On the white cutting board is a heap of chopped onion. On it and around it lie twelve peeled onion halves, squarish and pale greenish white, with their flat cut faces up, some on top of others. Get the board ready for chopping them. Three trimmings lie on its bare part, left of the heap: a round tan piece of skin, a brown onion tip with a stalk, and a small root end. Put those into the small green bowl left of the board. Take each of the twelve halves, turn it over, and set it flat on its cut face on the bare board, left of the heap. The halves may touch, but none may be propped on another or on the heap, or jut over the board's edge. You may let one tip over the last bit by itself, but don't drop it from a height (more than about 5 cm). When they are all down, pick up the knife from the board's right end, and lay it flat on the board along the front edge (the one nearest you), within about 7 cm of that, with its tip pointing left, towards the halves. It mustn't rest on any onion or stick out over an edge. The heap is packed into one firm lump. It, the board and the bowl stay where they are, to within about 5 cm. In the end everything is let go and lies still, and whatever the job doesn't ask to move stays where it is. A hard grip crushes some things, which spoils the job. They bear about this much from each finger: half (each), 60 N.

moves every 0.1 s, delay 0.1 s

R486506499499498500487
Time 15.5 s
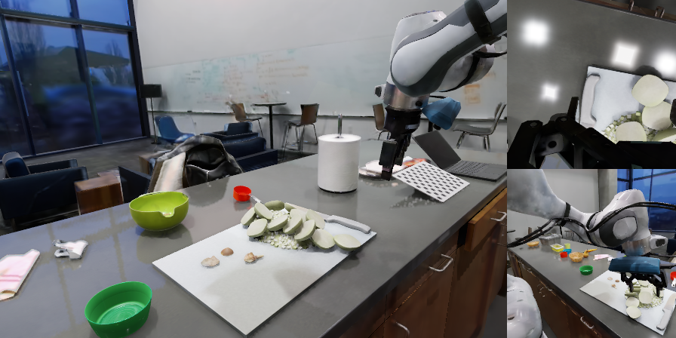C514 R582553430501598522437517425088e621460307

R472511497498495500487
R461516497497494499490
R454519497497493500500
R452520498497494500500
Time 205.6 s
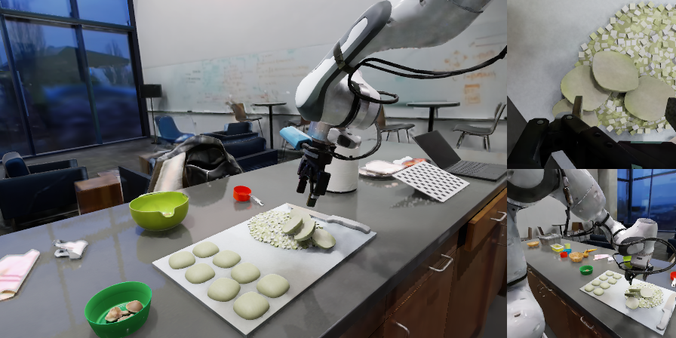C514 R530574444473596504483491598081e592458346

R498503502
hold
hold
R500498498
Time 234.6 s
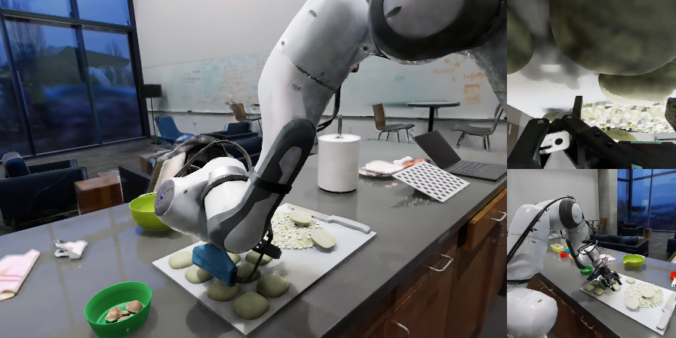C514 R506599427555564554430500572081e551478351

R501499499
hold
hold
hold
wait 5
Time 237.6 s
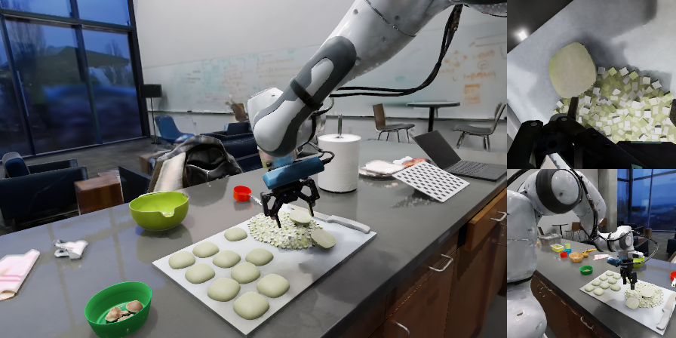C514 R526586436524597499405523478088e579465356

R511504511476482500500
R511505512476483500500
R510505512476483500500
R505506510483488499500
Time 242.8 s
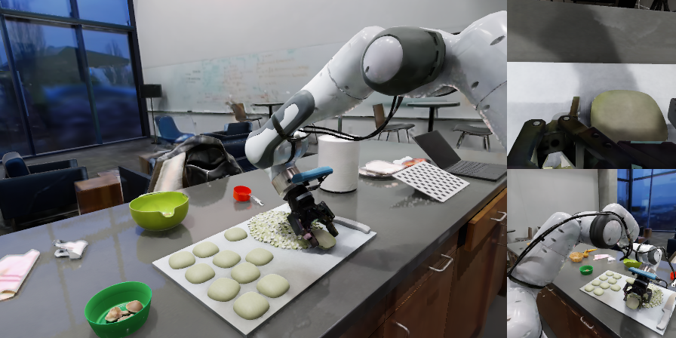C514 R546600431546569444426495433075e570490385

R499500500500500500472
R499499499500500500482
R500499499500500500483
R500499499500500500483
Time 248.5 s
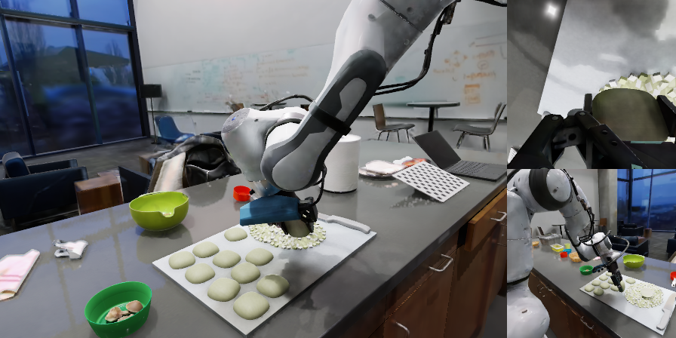C514 R525587426542583536414523546065e577462348

R494505501524514496490
R494505502524514495490
R493505504525514495490
R492505507525513496490
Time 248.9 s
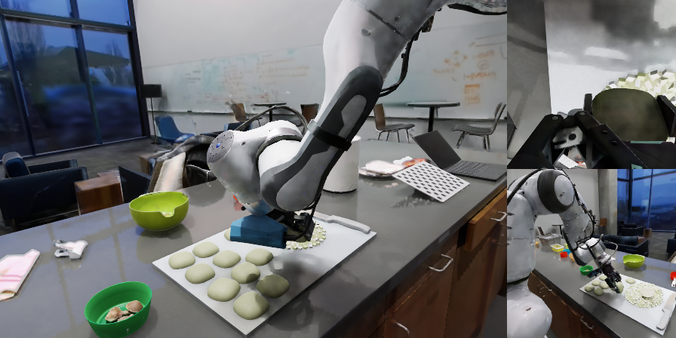C514 R524590424549573547423512563065e572464349

R492510508521510496490
R494512509516508496490
R496509510511505496490
R497507511507502497490
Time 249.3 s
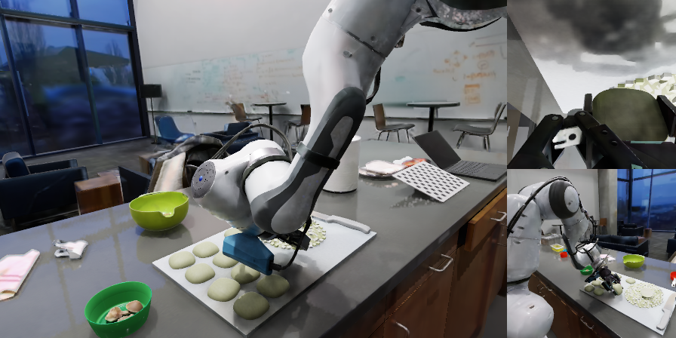C514 R523595424555565552430502572065e566468351

R497505511505500497490
R498503510504499497490
R498501509504499497490
R498501509503499497490
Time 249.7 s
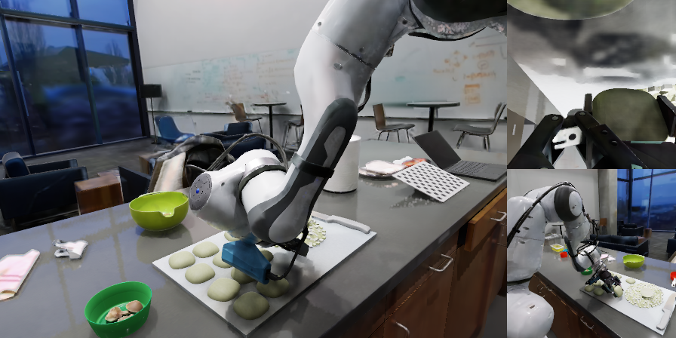C514 R523598424556564552431501573065e563470353

R497502509503499497490
R497501509503498497490
R498501508503498497490
R498500508503498498490
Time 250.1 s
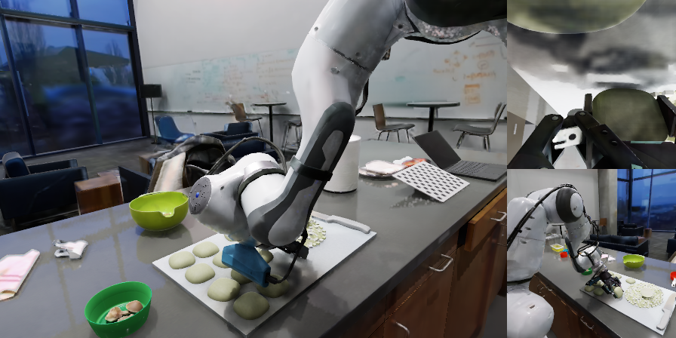C514 R523599424556564552431501573065e562471353

R498500508503498498490
R498500508503498498514
R498500508503498498512
R498500508503498498512
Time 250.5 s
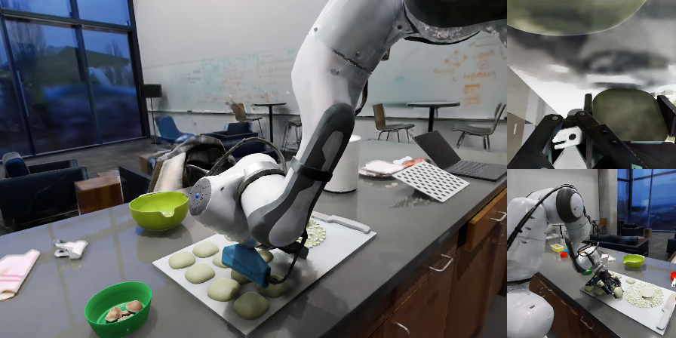C514 R523599424556564552431501573072e562471353

R498500507502498498500
R497499506502499498500
R497499504
R498498503
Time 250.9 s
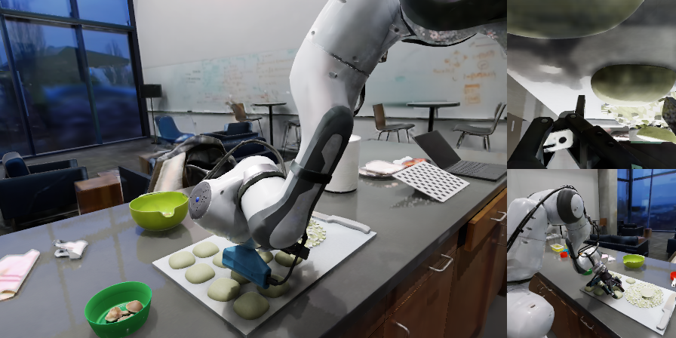C514 R522600426556562554430500572077e561472354

R500498501
R501498500
R502498499
R502499499
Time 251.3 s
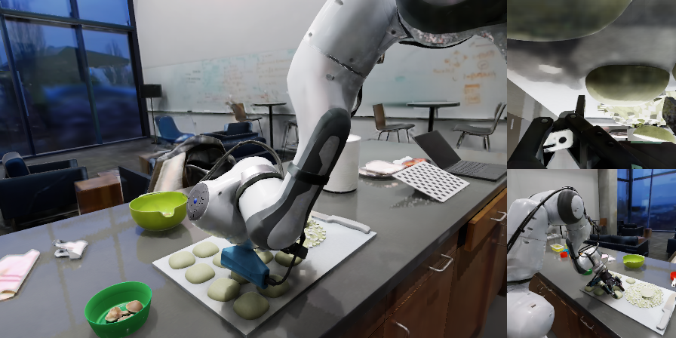C514 R522599427557561555430500572077e560472354

R501499499
hold
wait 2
R500484501499503501500
R500468502499507502500
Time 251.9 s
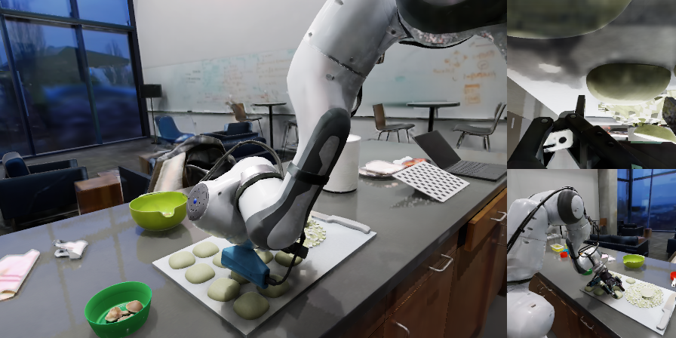C514 R522599427557561555431500572077e561472353

R502463509498514505512
R504462515496520507512
R508469522494523508509
R510476527493524508500
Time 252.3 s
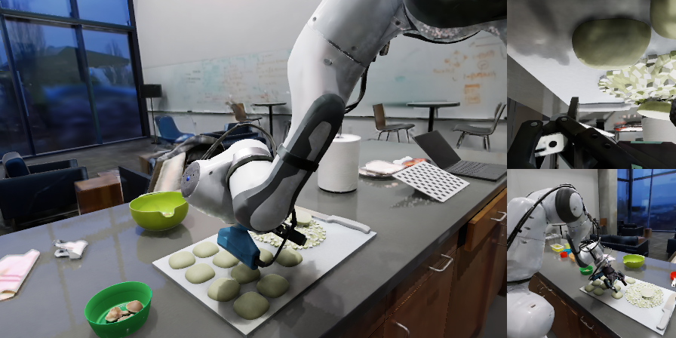C514 R523588431563563546444495583088e562471354

R510482530493524508500
R508486530493524508500
R506490530493524508500
R504492531493524508500
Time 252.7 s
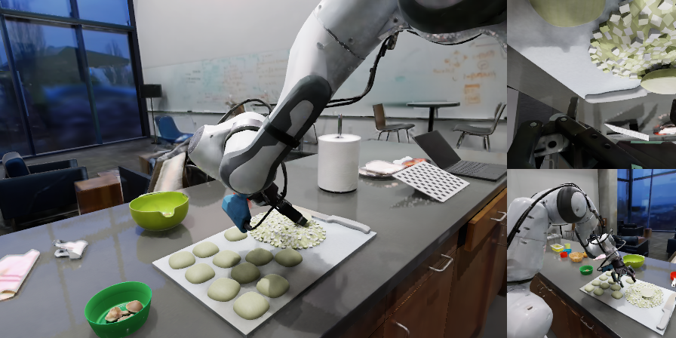C514 R527581440566569528467494594088e564473358

R502493532493524509500
R502493533493524509500
R499496524493517507500
R498497523493515507500
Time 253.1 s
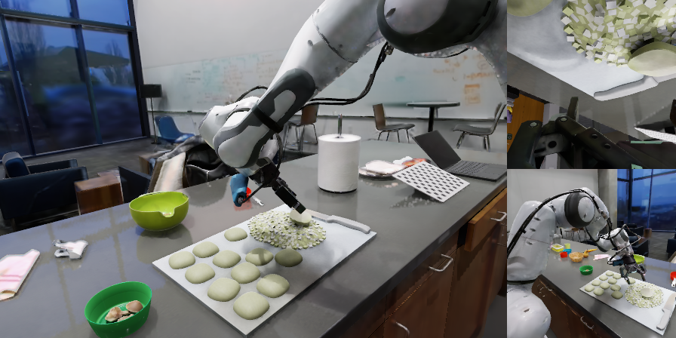C514 R530577449566575510491495599088e563477365

R497497520494514506500
R496496519494514506500
R496498515495510506500
R496499514495509506500
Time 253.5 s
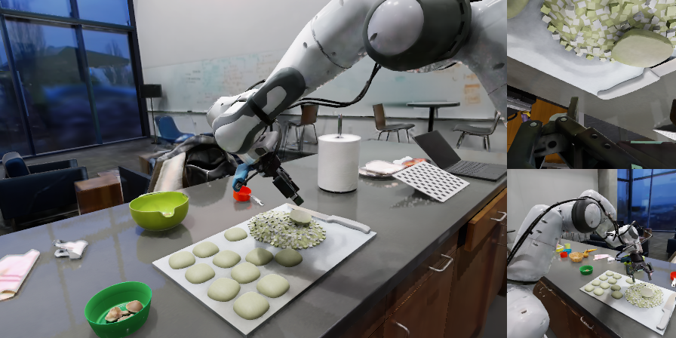C514 R531575454564577499505497600088e562481370

R496499511496508505500
R497499510496507505500
R497499510496507505500
R497499510496507505500
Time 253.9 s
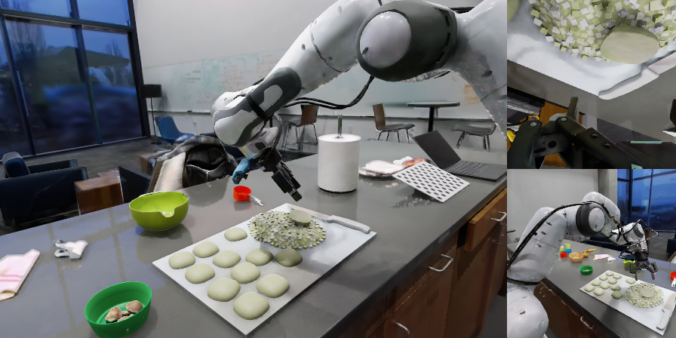C514 R531574457562578494512498599088e561484373

R497499510496507505500
R497499510497507505500
R496501508497505505500
R496502505497504504500
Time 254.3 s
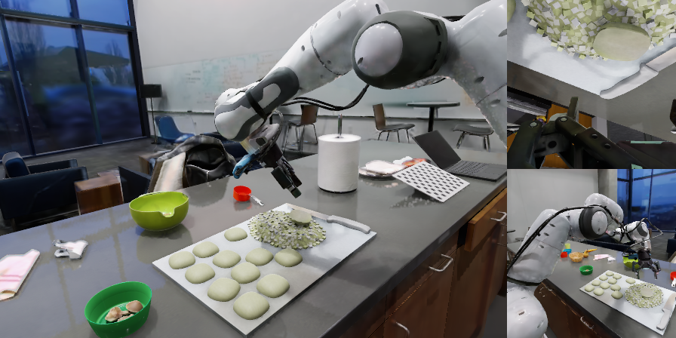C514 R532573459560579490518499598088e561486375

R496503503497502504500
R495503501497502503500
R496503501498501503500
R496502501498501503500
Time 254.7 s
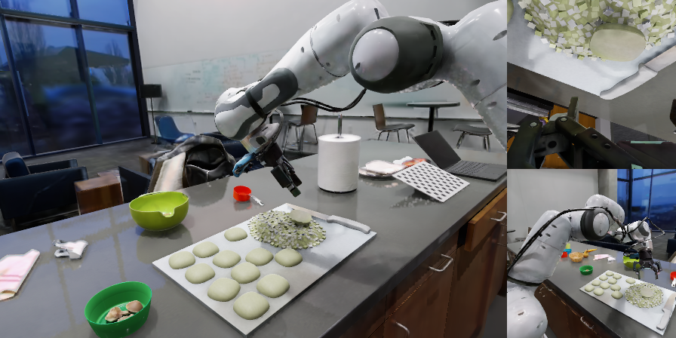C514 R531573460559580488519500598088e561488376

R497502501498501503500
hold
hold
hold
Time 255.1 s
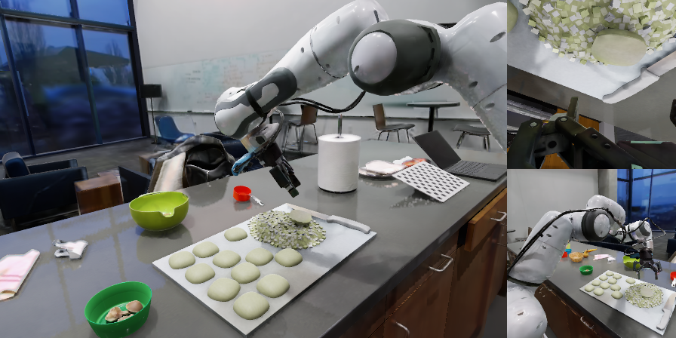C514 R530573460557581486521502598088e561488377

hold
hold
hold
R502508498499500493500
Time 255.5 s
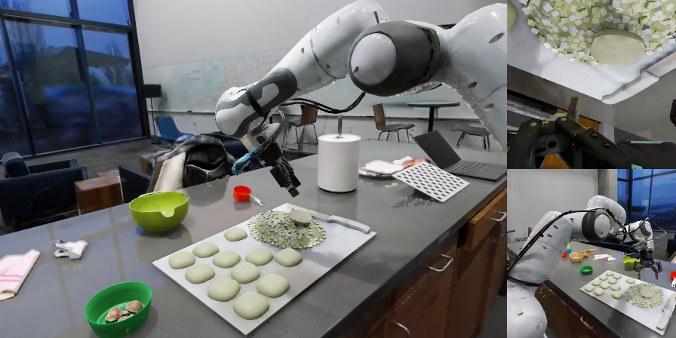C514 R531573460557581486520502598088e560490378

R505517496499501485500
R506526497499500481500
R506532501501500478500
R506533504503500483500
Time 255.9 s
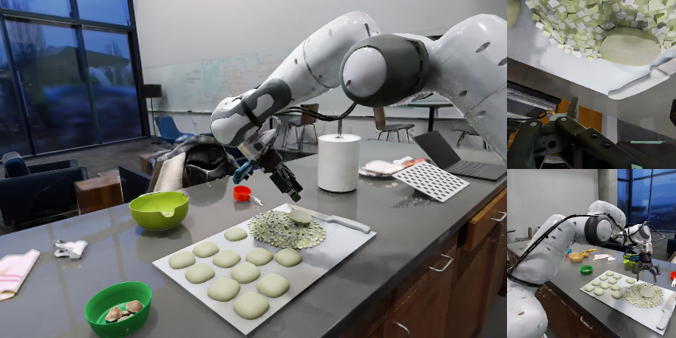C514 R532579457566573482521505598088e557495379

R506531507505501487500
R507526508505501492500
R508521508505501495500
R507515507505500497500
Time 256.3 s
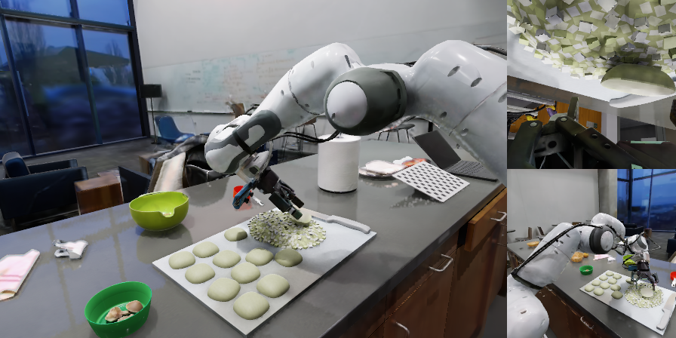C514 R534590457573566481522504598088e552504382

R505512508506500498500
R503509508506499498500
R504508507506499498500
R504506507505499498500
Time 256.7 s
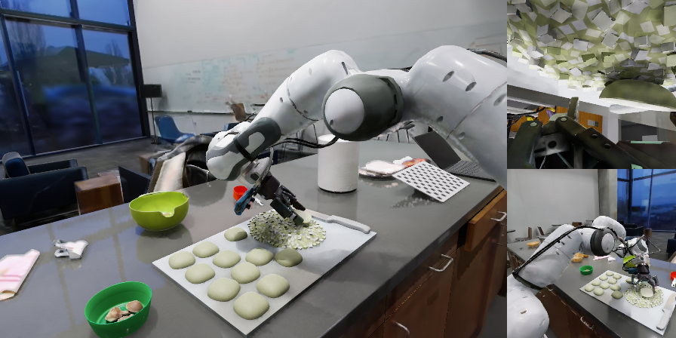C514 R534593457573566481522504598088e552506382

R504504507505499499500
R503502507505499499500
R503502507505500499500e497496495
R503501507505500499500e496496495
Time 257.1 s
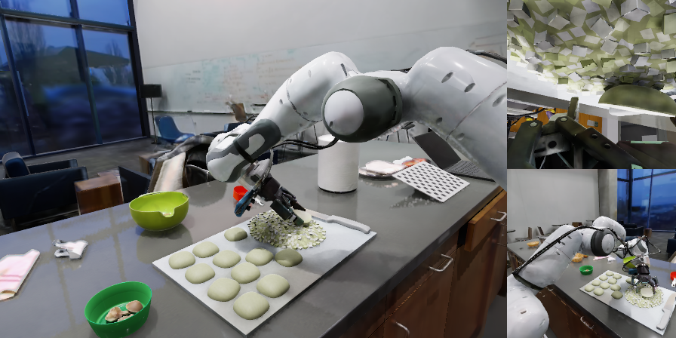C514 R535593457573565481522503598088e552506382

R502502506505499499500
R500503501503500499460
R500502498502500500460
R500501498501501500462
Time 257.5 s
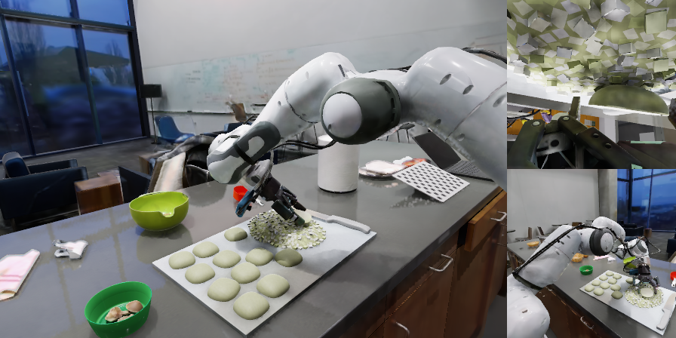C514 R535594459574565485521499598076e551506382

R501500498501501500472
R501498498500501500481
R501498499500500501483
R501498499500500501483
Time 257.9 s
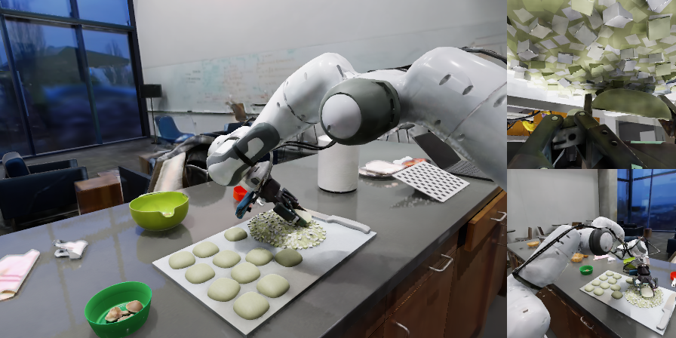C514 R535594459574565485521499598065e551506381

R501498499500500501483
R501498499
R501498499
hold
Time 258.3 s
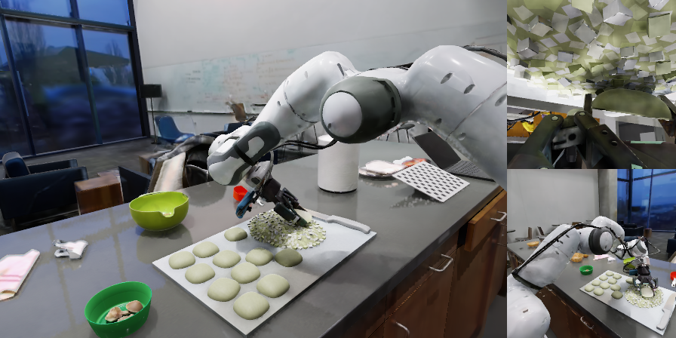C514 R535594459574566485521499598065e551505381

hold
R496485500499499501490
R493472500499499503490
R489458497497497509490
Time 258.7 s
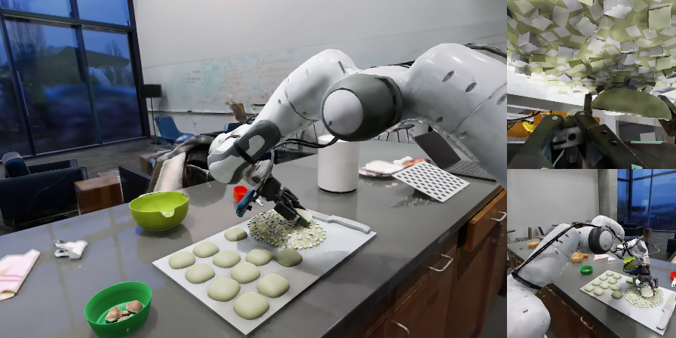C514 R535592459573566485521498598065e552502380

R486449493495494515490
R485445488492492520490
R486445485491490523490
R493462488493492517490
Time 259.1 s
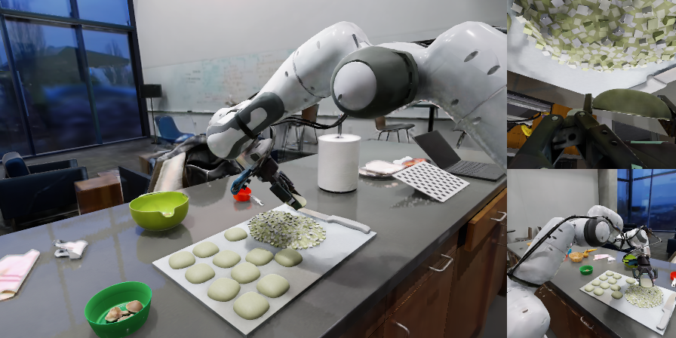C514 R529577457562577486517505598065e556493377

R499480491495494510490
R502496495496496504490
R501507497496496501490
R500510500497497501490
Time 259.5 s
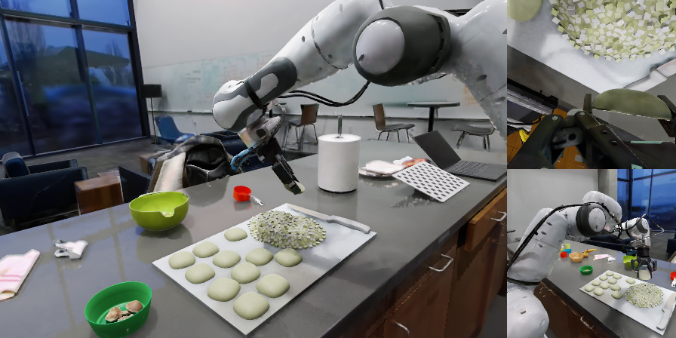C514 R529570455556582485513509599065e561485373

R499506502498497501490
R499501504
R499498505
R499497505
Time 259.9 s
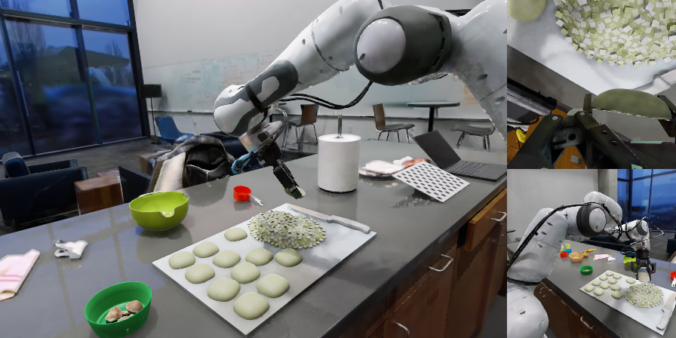C514 R529573454556582485511511599065e561485374

R498497504
R498497503
R499498503
R500499502
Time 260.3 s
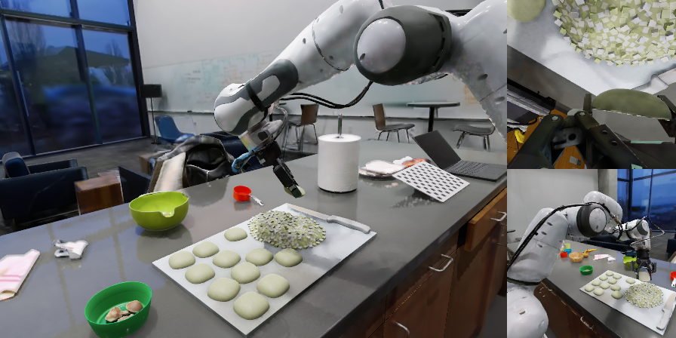C514 R529572455555582485510511599065e561485374

R500500501
hold
hold
hold
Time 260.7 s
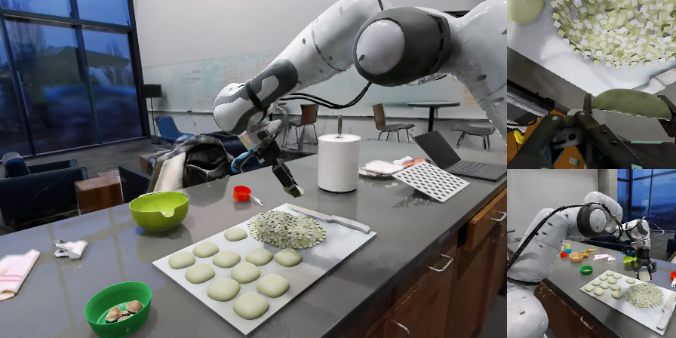C514 R529572455555582486510511599065e561485374

R502499499
R502498499
R501498500
R501499500
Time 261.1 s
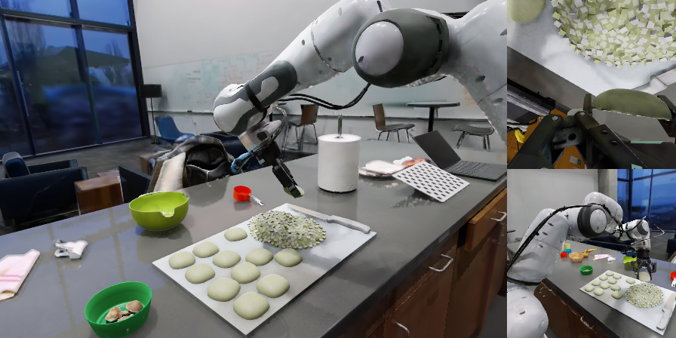C514 R529572455555582485511511599065e561485374

hold
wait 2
R492503496498498507490
R484506492496495514490
R476509489494493521490
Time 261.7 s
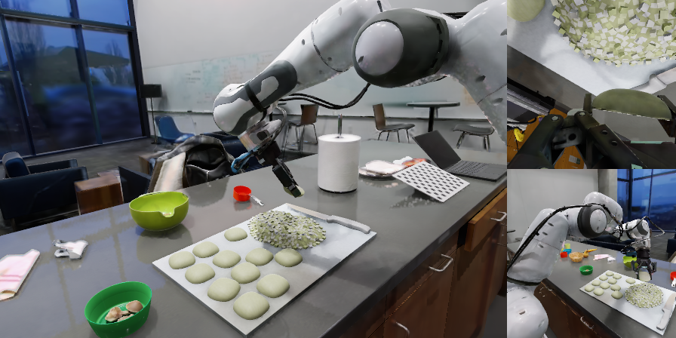C514 R527573456554583485508512599065e562485374

R473509484493492526490
R474506481493492528490
R475504479493492529490
R475503477493492529490
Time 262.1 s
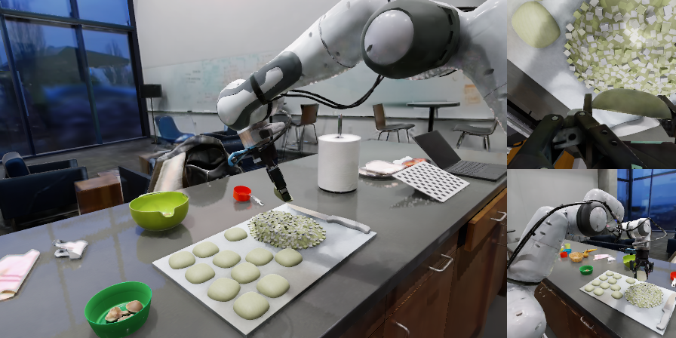C514 R518576454534592483495520598065e566482374

R475504476493492528490
R475504476493492528490
R475505476493493527490
R475505477493493527490
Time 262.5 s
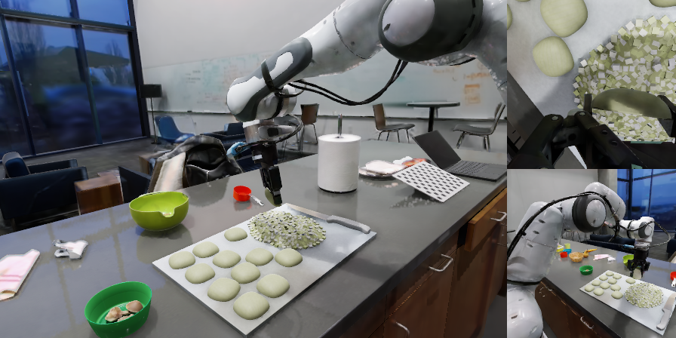C514 R510578449512597477479525594065e571478373

R476504478493493527490
R476504479494493528490
R476504480494494528490
R476504480494494527490
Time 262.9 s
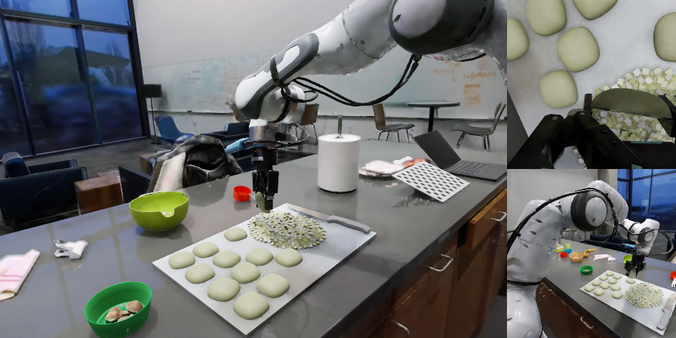C514 R501580444489594468463526589065e575476373

R477504481494494526490
R476504482494495526490
R475506483494495526490
R475509485494495526490
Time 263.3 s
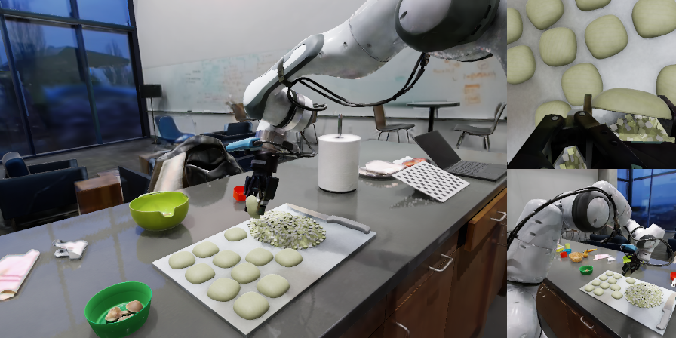C514 R494580439469586459448521583065e578477375

R475512487493495526490
R475515489493495526490
R475517490493495526490
R478519491492495526490
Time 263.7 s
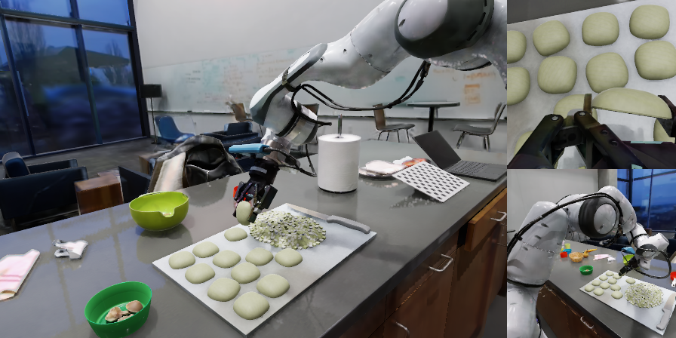C514 R487583434453573450436512576065e579480380

R479520493492495525490
R485521496492497520490
R489521500494498515490
R492517502495500511490
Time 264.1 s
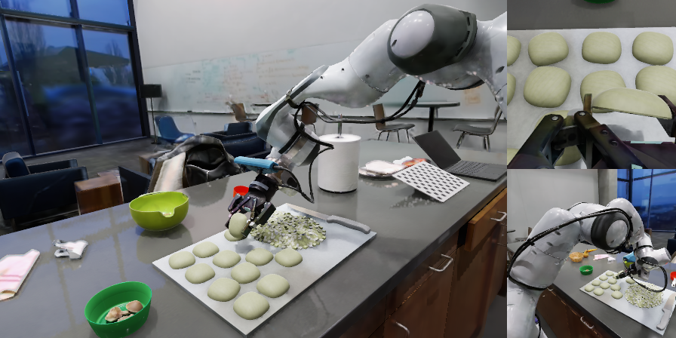C514 R483590431443558442429502571065e581487387

R493513503496501507490
R494509502497502504490
R496508502497503502490
R497505501497503501490
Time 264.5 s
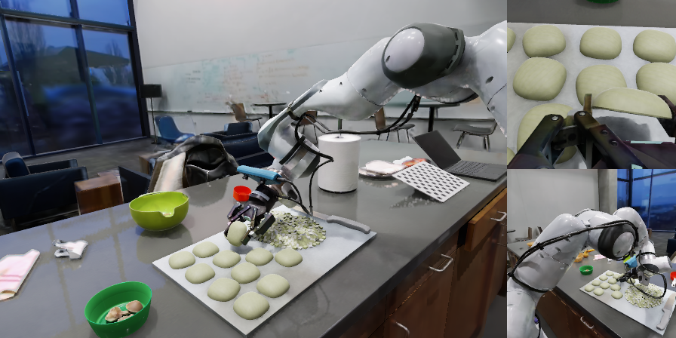C514 R481594432442555440428499569065e581492391

R498506501497504501490
R498507501498504500490
R498507501498504500490e496503500
R498507502498504500490
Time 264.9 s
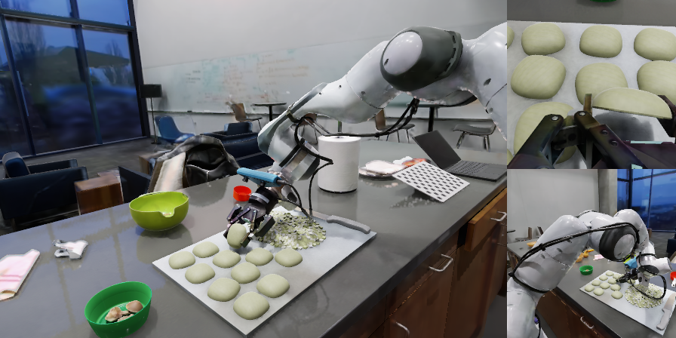C514 R481596431441554440428499569065e581493392

R498507502498504500490
R499507503498504499490
R499506503498504499514
R499505503499503499512
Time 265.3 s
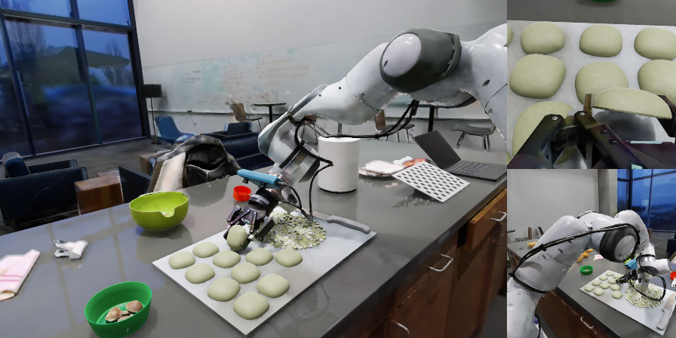C514 R481596431441553439428499570065e580493392

R499504503499503499512
R499504502499503499500
R499504501499503499500
R500503500
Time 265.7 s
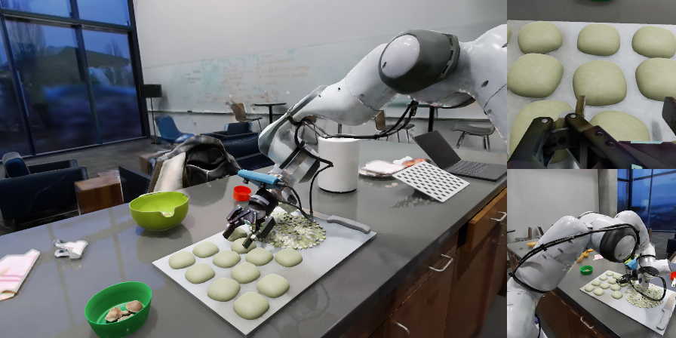C514 R481597432440553440429500571077e580494392

R500502500
hold
hold
hold
